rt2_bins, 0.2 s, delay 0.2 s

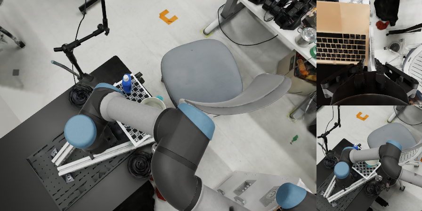R 456 -693 247, 0 0 -100, 5 100 0, 32. Camera 157 -263 1160, 16 21 -97, 79 -61 0

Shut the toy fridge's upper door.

0 127 135 140 128 129 128 160
